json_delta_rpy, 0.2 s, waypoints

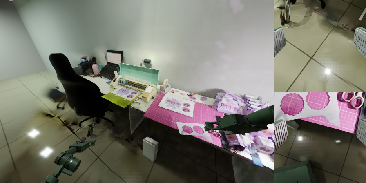R 433 -419 143, 46 -12 -88, -25 -97 0, 85. L 605 435 -214, 72 2 -69, 0 -100 -3, 85. Base. Head 0 32. Camera 105 2 594, 86 0 -51, 0 -100 -1

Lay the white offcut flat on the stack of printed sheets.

{"right": {"position": {"x": 0.1, "y": -0.1, "z": -0.3}}, "left": {"position": {"x": 0.0, "y": 0.0, "z": 0.1}}, "base": {"forward": 5.2, "left": -2.4, "turn_left": 1.2}}
